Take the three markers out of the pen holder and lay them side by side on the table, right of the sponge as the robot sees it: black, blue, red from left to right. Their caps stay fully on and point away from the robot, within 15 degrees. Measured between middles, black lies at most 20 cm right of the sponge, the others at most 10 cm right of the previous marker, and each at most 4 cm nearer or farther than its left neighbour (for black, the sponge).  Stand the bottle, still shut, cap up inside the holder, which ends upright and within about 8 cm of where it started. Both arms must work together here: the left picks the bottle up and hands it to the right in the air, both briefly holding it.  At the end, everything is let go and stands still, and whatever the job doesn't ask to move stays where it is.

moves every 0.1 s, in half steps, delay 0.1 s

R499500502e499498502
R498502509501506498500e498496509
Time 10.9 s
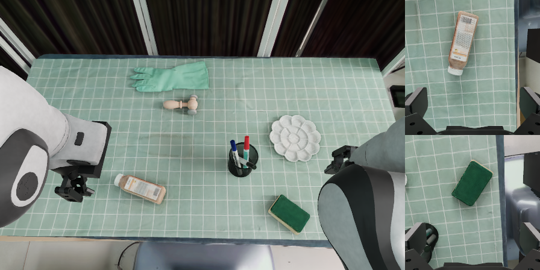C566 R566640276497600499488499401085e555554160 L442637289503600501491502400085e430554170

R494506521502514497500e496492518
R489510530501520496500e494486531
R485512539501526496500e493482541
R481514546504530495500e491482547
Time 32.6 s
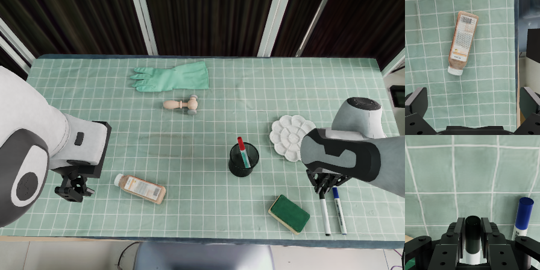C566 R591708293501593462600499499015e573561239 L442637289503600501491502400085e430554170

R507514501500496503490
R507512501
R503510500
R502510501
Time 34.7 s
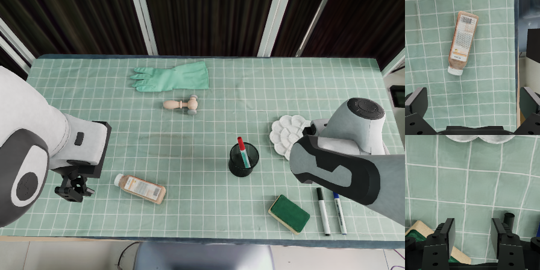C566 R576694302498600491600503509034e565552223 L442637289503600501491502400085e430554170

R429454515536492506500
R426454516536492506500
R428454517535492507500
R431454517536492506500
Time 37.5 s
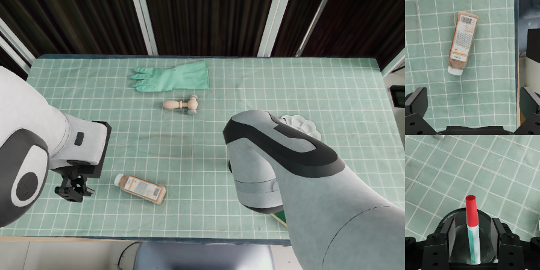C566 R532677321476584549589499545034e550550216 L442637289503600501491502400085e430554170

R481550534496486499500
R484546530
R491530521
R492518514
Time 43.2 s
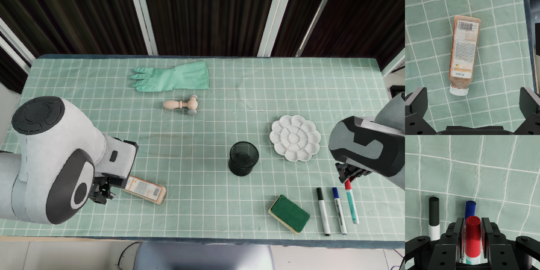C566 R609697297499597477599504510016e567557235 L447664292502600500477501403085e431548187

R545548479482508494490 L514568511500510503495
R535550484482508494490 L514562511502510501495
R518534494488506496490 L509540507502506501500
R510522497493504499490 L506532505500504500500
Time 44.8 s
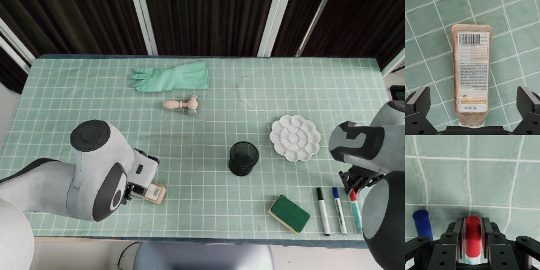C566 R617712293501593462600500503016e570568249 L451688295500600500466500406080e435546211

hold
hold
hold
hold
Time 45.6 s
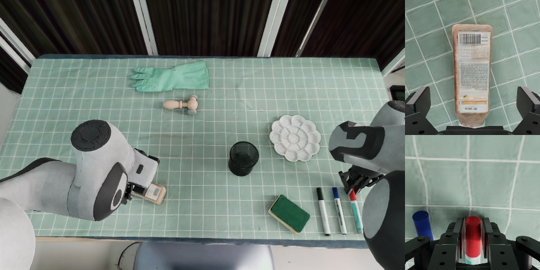C566 R617712293501593462600500502020e570568249 L452689295500600499466499406080e435547213

R501476508500500500510 L503562502
R496456515 L500562503
R492444517 L500562503
R484440518498500499506 L502556504
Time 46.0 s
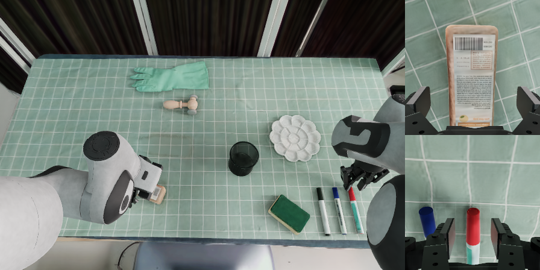C566 R617705297501593463600500502034e570565246 L452703295500600499466499406080e438550228

R480444515498500499506 L502550504
R480448512500500500508 L500532503
R480448512 L500518503
R481446511500500500506 L500506503502500501460
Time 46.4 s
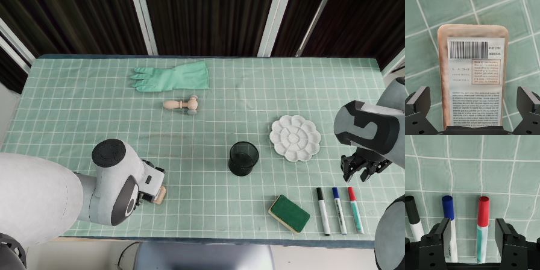C566 R613694300500593463600500502044e568561241 L452711295500600499466499406080e440553237

R479446514 L500504503502500501460
R479448514498500499506 L500504500500500500460
R482446514 L500504500500500500460
R480446512497500500507 L499502502500500500460
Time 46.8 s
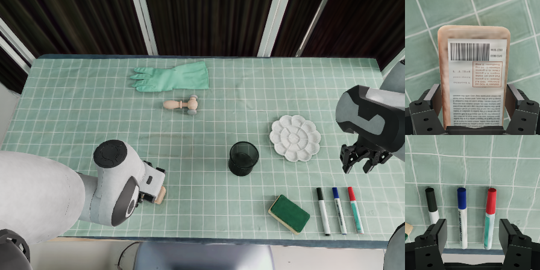C566 R608683304501593463600500502051e567558236 L452711295500600500466500406048e440553238

R480448512 L500502500500500500460
R480448512500500500507 L500502500500500500460
R482448514 L500502500500500500460
R480446512500500500506 L500484500
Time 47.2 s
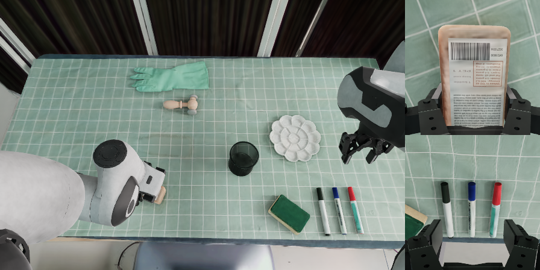C566 R604672307500593463600500502059e566556232 L452711295500600500466500406047e440553237

R480446515 L500466500
R480450512498500499506 L500442500
R481452511 L498434499
R488468506 L500454497
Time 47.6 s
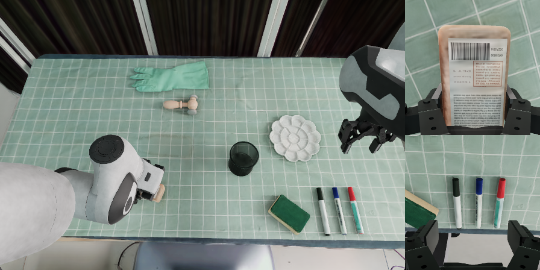C566 R600661310501593463600500501066e565554230 L452702295500600500466500406047e439550230

R496486502 L498474499
R498498499 L498486499
R498496499 L500482500
R497492500 L500478500
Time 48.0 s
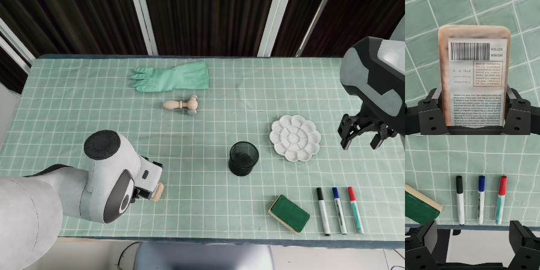C566 R600659311501593463600500501066e564554229 L452699295500600499466499406047e438548225

R497492500 L500480500
R498494499 L500488497
L500494497
hold
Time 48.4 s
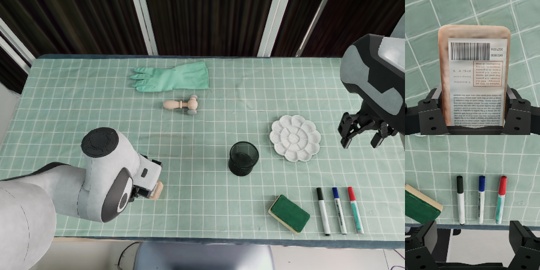C566 R599658311501593463600500501066e564554229 L452697295500600499466499406047e437548222

L502496501
L500496503
hold
hold
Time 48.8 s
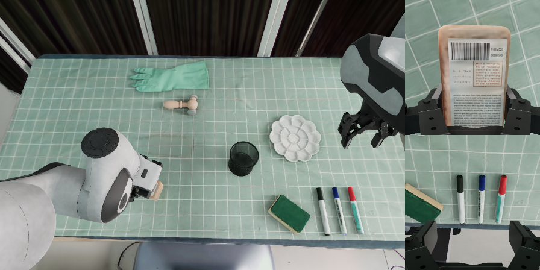C566 R599658311501593462600500502066e564553228 L452696295500600500466500406047e437548221

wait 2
R486496502 L506496502505504504490
R475492503503500500500 L509494505509506505490
R451482504506500499500 L520488511518510512490
R439476503507500501500 L526486513523516516490
R432474505509500502500 L535482517528518520490
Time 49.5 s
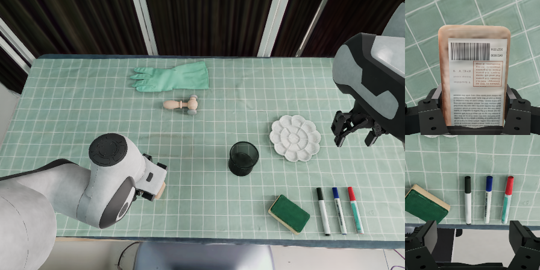C566 R591655311501594465600499502066e563552225 L456694297493599511458507410047e437547219

R434476506509500502500 L534482519528518520490
R437478506507500501500 L531482522528518520490
R435478505507500501500 L533482523529518518490
R434476506507500501500 L534482522529518518490
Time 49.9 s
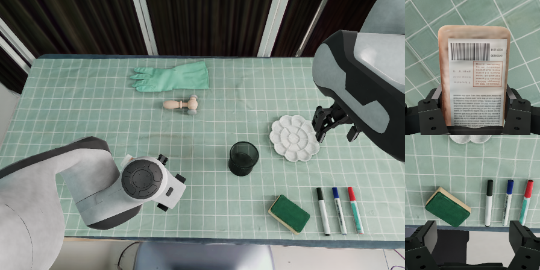C566 R579650312501595470600499502066e561550219 L462690301484594529446516418047e439547217

R434476506507502501500 L534482522529518518490
R435476505507502501500 L535482520529518518490
R435476505509500502500 L538482520529518518490
R437476506509500502500 L539484518529520518490
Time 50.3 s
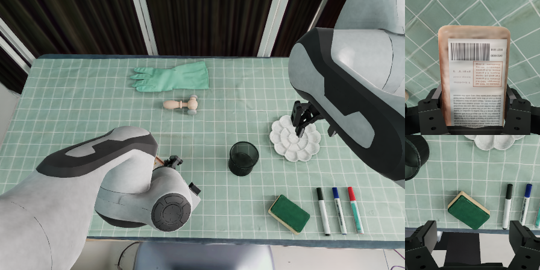C566 R565645314501597475600499502066e559548215 L469686305477583551432524431047e441547217

R435476508507500501500 L538484520526520518490
R434478506507500501500 L535484520528518517490
R433476508507500501500 L536482519528518517490
R434474506507502501500 L540482517528520517490
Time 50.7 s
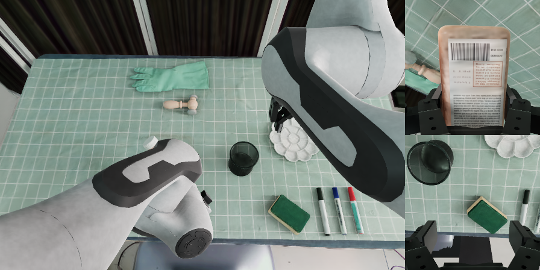C566 R550639315501598481600499503066e558548211 L477681309475565572418526449047e445548217

R435474508507502501500 L539484518528520517490
R434478506506500502500 L538484520528520517490
R434482506506500502500 L538486520528520517490
R433486508509500502500 L539484518528520517490
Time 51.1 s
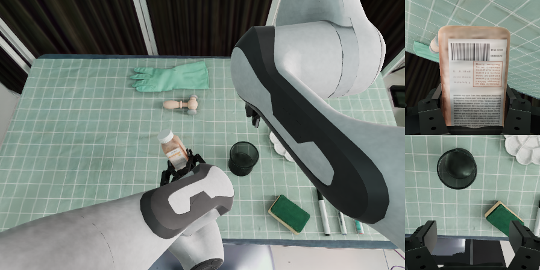C566 R536634316501599486600500502066e556547209 L485677313480546586409523466047e448549221

R430488508510500500500 L539482518528518517490
R429490505507500501500 L538484517526518518490
R431492507507502501500 L540484517526520518490
R433494511507502501500 L539484518526520515490
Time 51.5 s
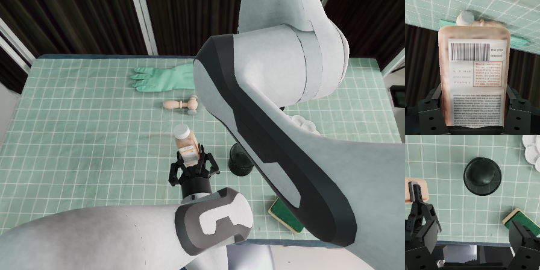C566 R521631317501600492600499502066e554547208 L492673317487525596402514483047e452552228

R437498509507500501500 L535486517524518514490
R457500506 L524492511515512510490
R468498508504500501500 L519496508511510509490
R473496509 L517492508511510509490
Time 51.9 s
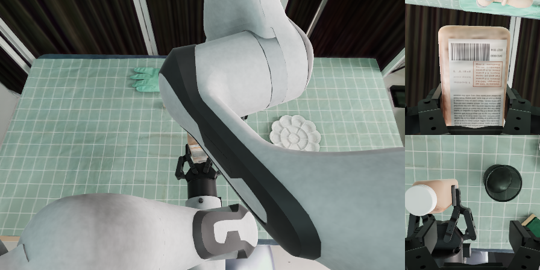C566 R512631318500600496600500502066e552547209 L497670319495512599400507494047e454554234

R467498507 L518492506512510507490
R471500505503500500500 L513500506509506505490
R481500505 L512498504509506505490
R490498503 L510500503505504504490
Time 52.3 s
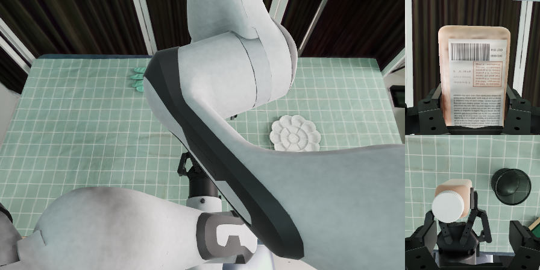C566 R506631319500600498600500502066e551548210 L500668321500504600400503500047e456556237

R490500503 L509502502503504502490
R488498503 L509498502503504502490
R482498504503500500500 L510498503505504504490
R482500504 L508502503505504504490
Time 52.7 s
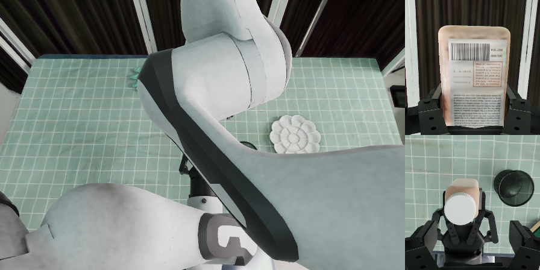C566 R504630319500600499600500502066e551548210 L501668321502502600400501502047e456557238

R489500504 L508502503
R496502505 L504502501
R499500504 L503500500
L504502498
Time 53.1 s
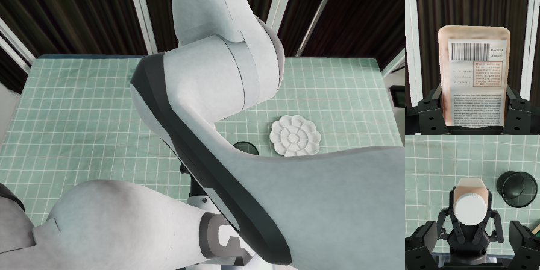C566 R502630319500600500600500502066e551548211 L502668321503500600400500503047e457557239

L504502498
L503502500
hold
hold
hold
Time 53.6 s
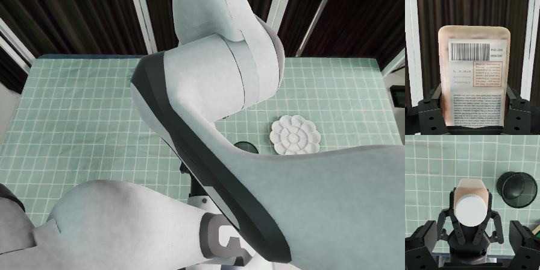C566 R502630319500600500600500502066e551548211 L502668321503500600400500503047e457557239

R499520502
R500538500
R500552500
R500546500
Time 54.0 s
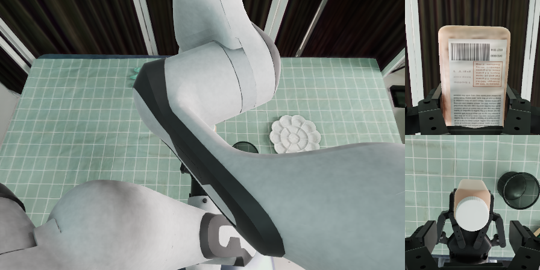C566 R502637319501600499600499502066e550548212 L502668321503500600400500503047e457557239

R498532499
R498524499
R500520500502500501495
R502518501502500501495
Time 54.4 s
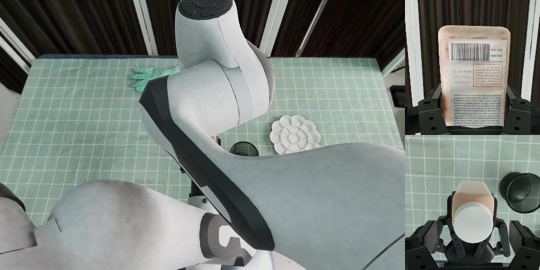C566 R502642319500600500600500502065e550549213 L502668321503500600400500503047e457557239

R500516500
R498516499
R497514500
R500516500
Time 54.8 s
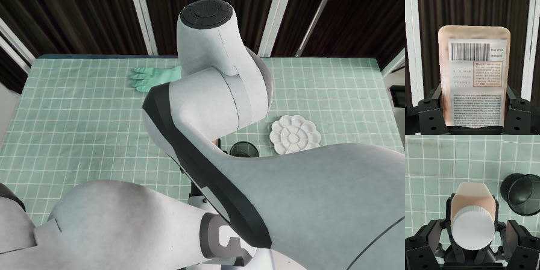C566 R502645319500600500600500502061e550549214 L502668321503500600400500503047e457557239

R500510500500500500460
R500506500500500500460
R500502500500500500460
R500502500500500500460
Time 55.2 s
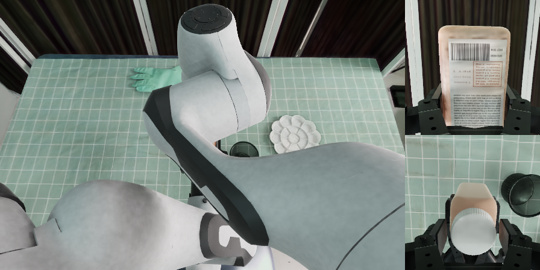C566 R502647319500600500600500502040e549549215 L502668321503500600400500503047e457557239

R500502500500500500460
R500500500500500500463
R500500500500500500463
R500500500500500500463 L501500498500500500537
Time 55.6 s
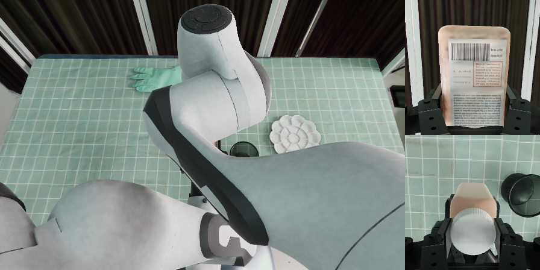C566 R502647319500600500600500502038e549549215 L502668321503500600400500503047e457557239

L500500497500500500537
L499500482500500500537
L499502466500500500530
R517496501 L496502443500500500521
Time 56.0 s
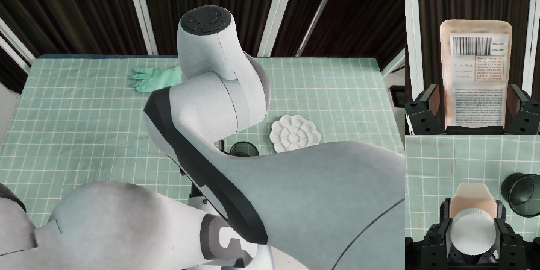C566 R502647319500600500600500502037e550549214 L502668319503500600400500503073e457557238

R532496498 L495500432500500500512
R555498495 L494500434
R563498494 L495496442
R566500494 L496496463
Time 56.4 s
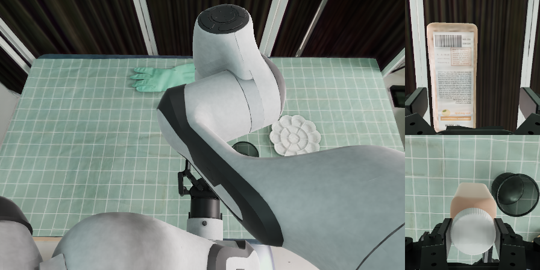C566 R511647319501600500600499502037e551548212 L502667306504500600400500504085e459555233

R565500495 L496496476
R562500496 L494496482
R562502496 L495498478
R553514494 L496498476
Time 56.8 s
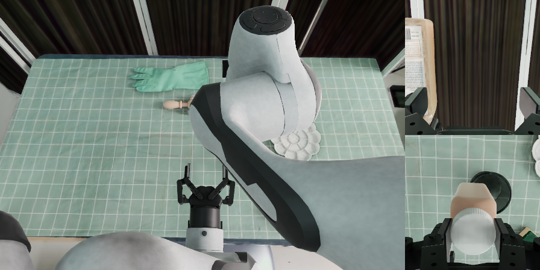C566 R524647318501600500600499502037e554547209 L502666303504499600400500504085e459554230

R542526495 L497496478
R518548496 L495496481
R503560500 L496496479
R496570502 L497498478
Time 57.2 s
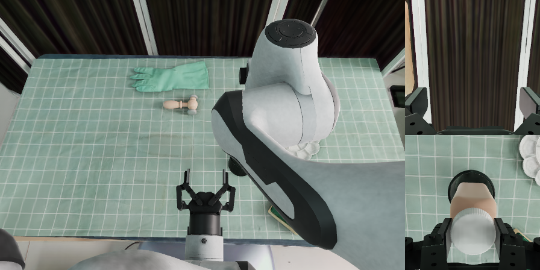C566 R531656317501600500600500502037e555547210 L502665298504499600400500504085e458553226

R498568503 L497498478
R499536502 L496500486
R500530500 L496500489
R500528500 L496500489
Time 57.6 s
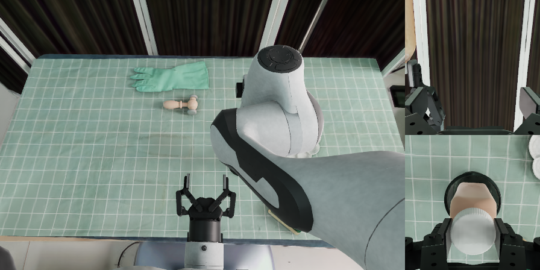C566 R531666318500600500600500502037e554549215 L502664296504499600400500504085e458552223

R500542500 L497500485
R500530500 L496500489
R499516502 L496502492
R500512500 L497502495
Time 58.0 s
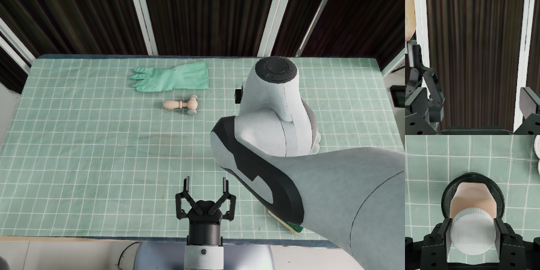C566 R531672318500600500600500502037e553550218 L501663294504499600400500504085e458551221

R501518498 L496500492
R502520501 L497500490
R502514501 L497500490
R500512500 L496502492
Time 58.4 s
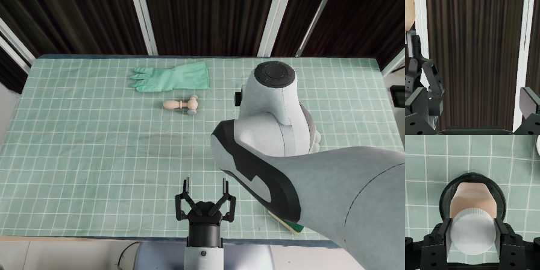C566 R531676318500600500600500502037e553550220 L502663293504499600400500504085e457551220

R500508500 L497502495
R500508500 L497502495
R500508500 L498502493
R500508500 L498502493
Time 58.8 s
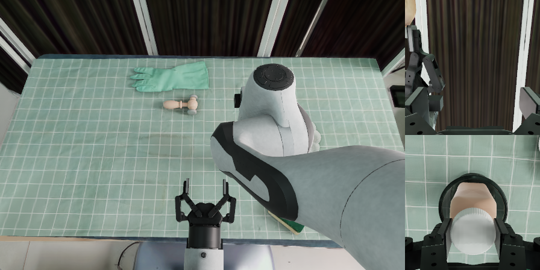C566 R531677318500600500600500502037e553550221 L501663292504499600400500504085e457551220

R502504501 L497502495
R502504501 L495502496
R502504501 L497504498
R500504500 L497504498
